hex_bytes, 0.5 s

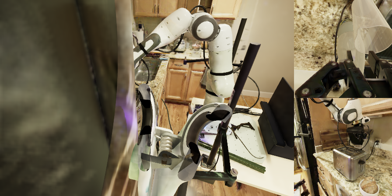R -275 507 859, -47 88 -1, -3 -2 -100, 33. Camera 759, 0 57 82, 100 0 0

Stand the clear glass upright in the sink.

80B7FE807800800808A01
